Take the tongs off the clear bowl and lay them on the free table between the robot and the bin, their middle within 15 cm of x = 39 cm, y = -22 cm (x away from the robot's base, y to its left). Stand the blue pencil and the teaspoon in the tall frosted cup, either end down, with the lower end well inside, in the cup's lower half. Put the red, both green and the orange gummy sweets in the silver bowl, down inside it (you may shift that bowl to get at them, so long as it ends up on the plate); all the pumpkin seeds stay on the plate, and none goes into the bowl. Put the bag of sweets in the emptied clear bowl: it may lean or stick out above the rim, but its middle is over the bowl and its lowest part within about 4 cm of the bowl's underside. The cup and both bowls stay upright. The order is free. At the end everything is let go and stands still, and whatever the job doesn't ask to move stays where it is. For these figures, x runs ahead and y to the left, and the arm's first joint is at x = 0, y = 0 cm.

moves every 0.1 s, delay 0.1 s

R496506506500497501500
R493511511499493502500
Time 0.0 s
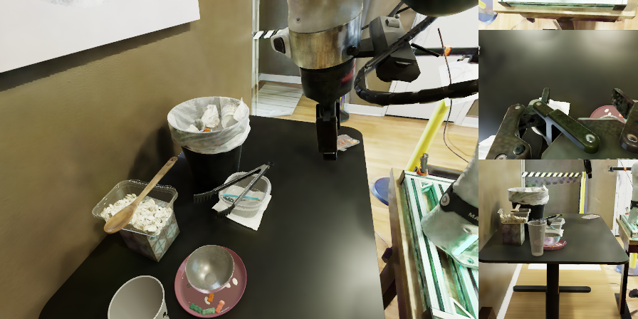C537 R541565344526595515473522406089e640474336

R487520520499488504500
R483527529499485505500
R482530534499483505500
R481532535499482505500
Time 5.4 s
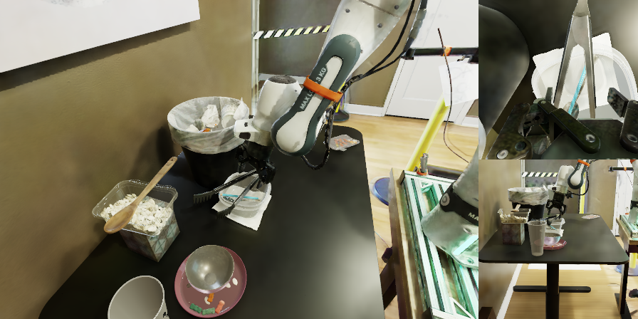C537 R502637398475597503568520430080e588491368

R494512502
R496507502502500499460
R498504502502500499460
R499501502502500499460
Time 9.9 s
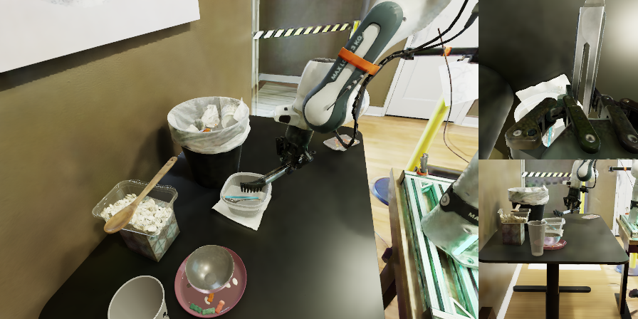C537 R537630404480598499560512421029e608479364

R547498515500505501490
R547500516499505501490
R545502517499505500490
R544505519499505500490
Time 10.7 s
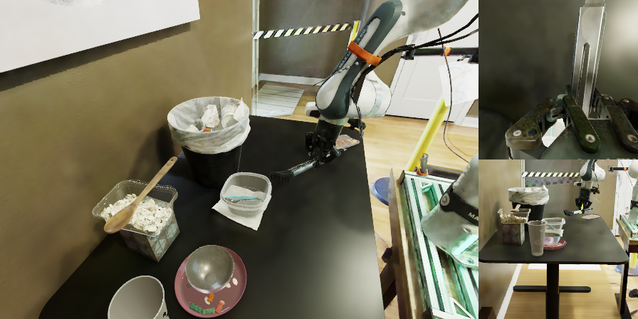C537 R561634414481598498551508414029e614479367

R518531533496507500490
R511534536496507500490
R508537539496506500490
R507537538496506499490
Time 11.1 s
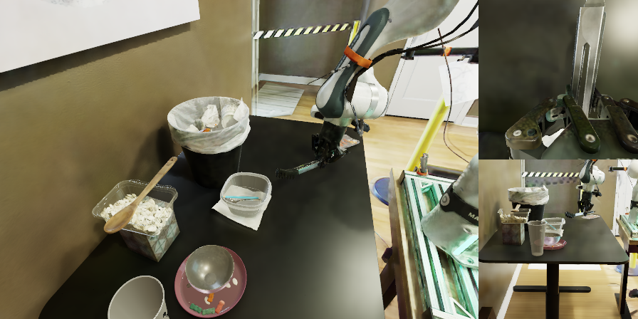C537 R567641422482598495544504410029e613482376

R505530531498504499490
R504528525498503499490
R503525520
R502519516
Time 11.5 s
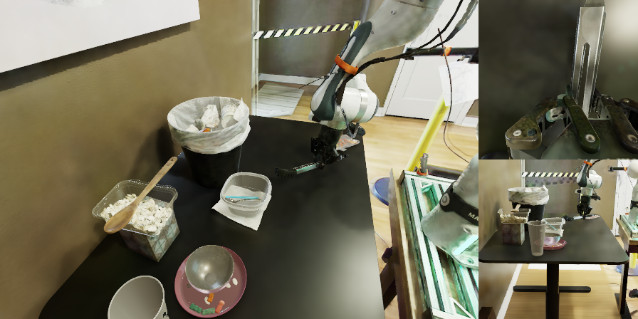C537 R569649429483598493539500408029e610488386

R502518513
R503517512
R503516511
R503514510
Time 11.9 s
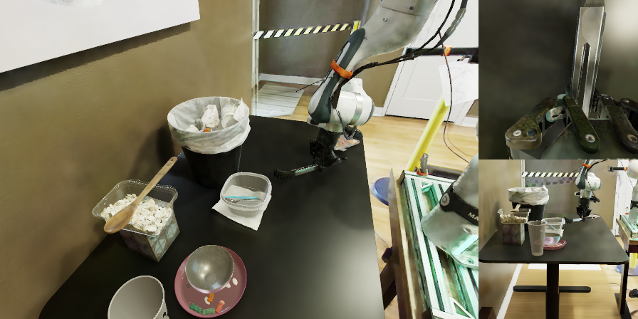C537 R569653431482598491538498407029e609492390

R503514509
R502513509
R502514508
R501513508
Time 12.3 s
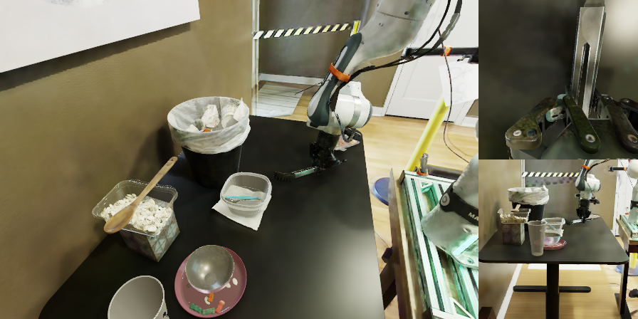C537 R569656432483598491538498407029e608494393

R501511507
R501509507
R501506507502499500540
R502505507503499500540
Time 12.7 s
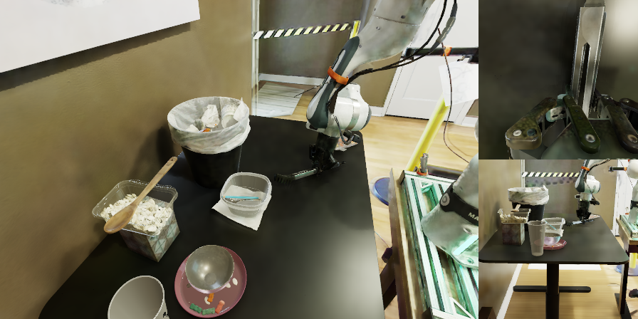C537 R569658432483598491538498407029e608495395

R502504507503499500540
R502504507503499500540
R502503505502499500530
R501503503501500500521
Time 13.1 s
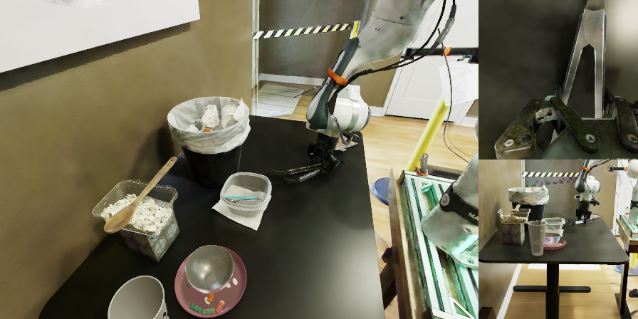C537 R570659433483598492538499408066e608496395

R500502502500500501512
hold
hold
hold
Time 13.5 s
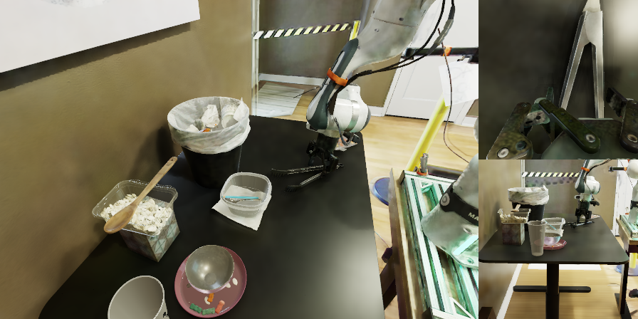C537 R570659434483598493539500408078e608497396

hold
hold
hold
hold
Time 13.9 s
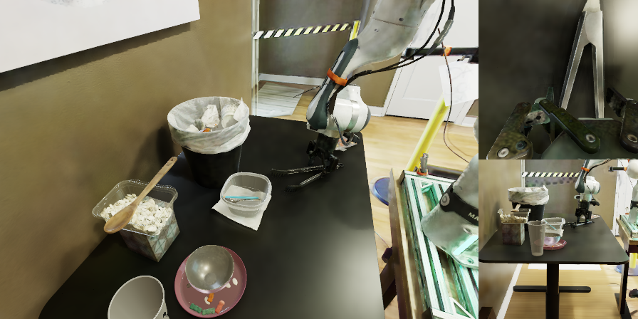C537 R570659434482598492538500408078e608497396

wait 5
R500487500
R500474500
R493458495502500498460
R487445488502499496460
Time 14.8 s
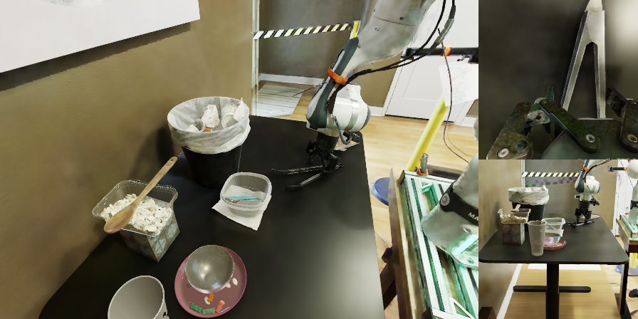C537 R569658435482598494538501408076e608495394

R481443478503499494460
R477445471503498492464
R477451467504499492474
R479456467504499492484
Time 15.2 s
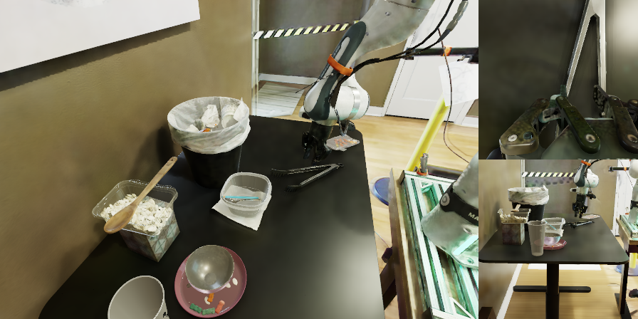C537 R560644433485599498540504409040e606488382

R480462467503500492494
R480467468503500492500
R478472469503501492500
R476476470503501492500
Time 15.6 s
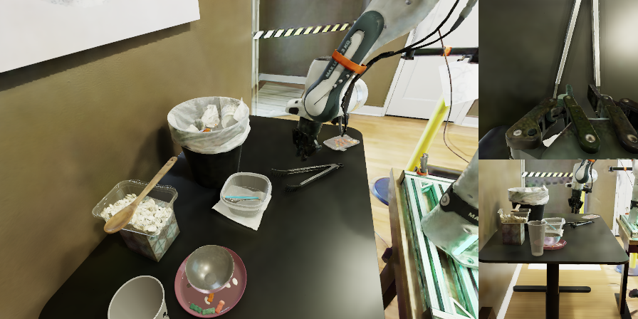C537 R550635426491600503543507410028e605483371

R474479470503501492500
R472481473504501492500
R470484476505501492500
R470486477505501492500
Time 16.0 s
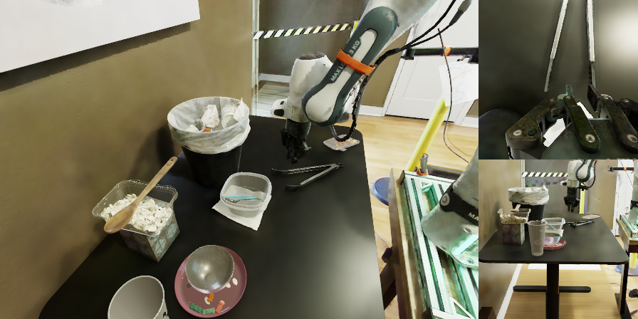C537 R537629415496600507544508411028e604481364

R469488479505501491500
R469491480506501491500
R467494482506501491500
R466498482506501491500
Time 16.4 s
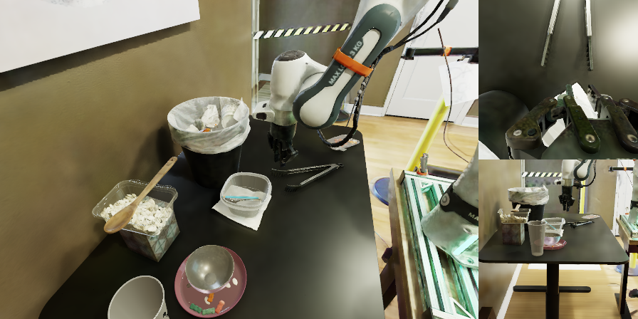C537 R527626408500600510546509411028e601482361

R465500483506501491500
R464501483506501491500
R464501484507501492500
R463500484507501492500
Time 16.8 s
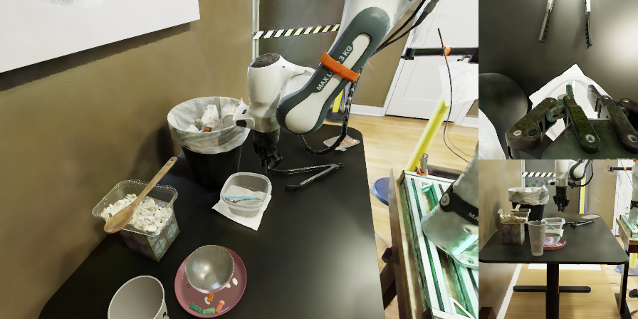C537 R516625400505599513547509412028e595484359

R463500484508501492500
R464500486508501492500
R474500493507501493500
R478502496507501493500
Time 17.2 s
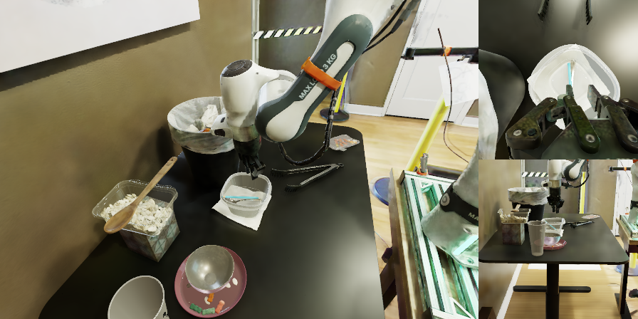C537 R504625392509598516549510413028e588488357

R481502498507501493500
R482502499508502494500
R485502499507502494500
R490505501507502495500
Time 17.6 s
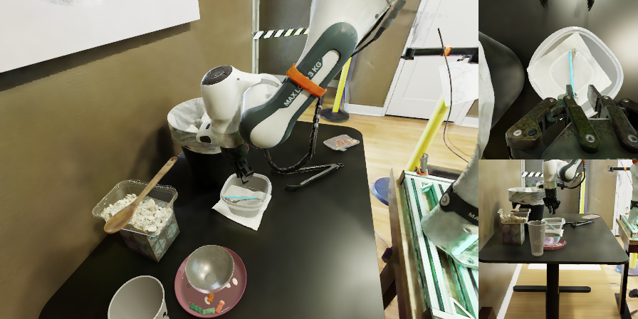C537 R497626389512598518550510414028e583491356

R494507504506502496500
R498508506506502496500
R500508507506502496500
R500507506506502496500
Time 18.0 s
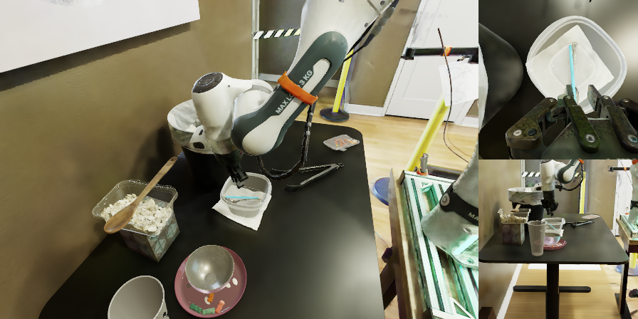C537 R494628387513597519550510414028e579494355

R500507505506502497500
R500506505506501497500
R500503506505501497500
R501501507505501498500
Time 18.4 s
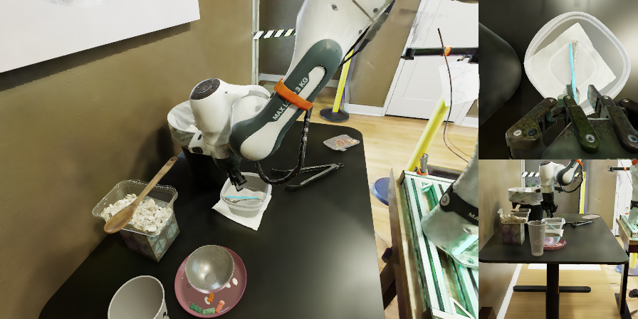C537 R493631387514597519550510414028e577496355

R501499507505502498500
R502498507505502498500
R503498507505502498500
R503498507505502498500
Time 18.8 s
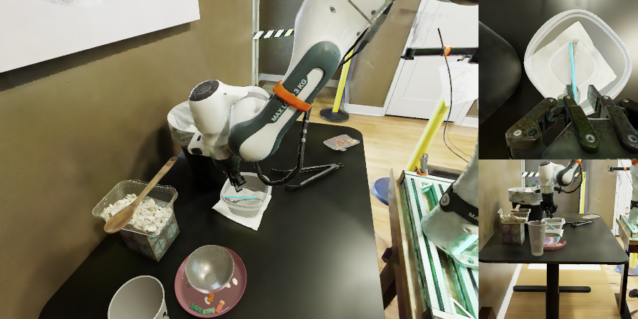C537 R493631387514597520550511414028e577497355

R503498506504501497500
R502499504503501498500
R501499502
hold
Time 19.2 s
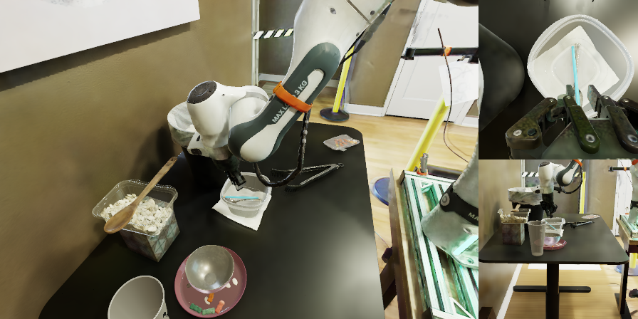C537 R493631388516596523549513414028e576497355

hold
R501500502
hold
hold
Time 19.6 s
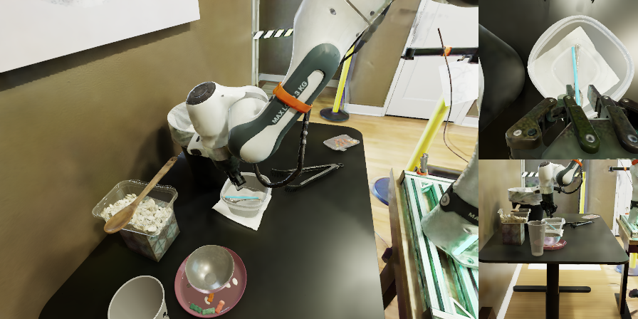C537 R493631388516596523548513413028e576497355

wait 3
R496506496498498503500
R492513494496496505500
R489520492495495507500
R489523491494495508500
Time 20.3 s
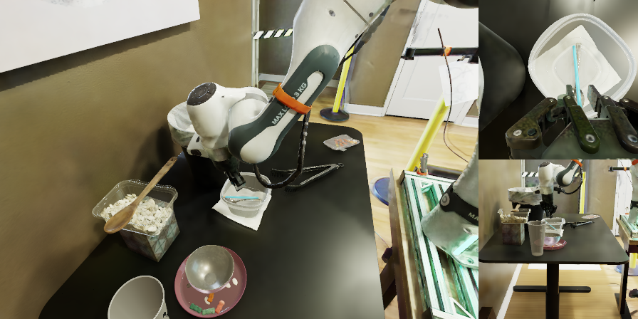C537 R492633388514596523550514414028e575498355

R493522492493496507500
R496519493494497505500
R498515495495498504500
R498513495495499504500
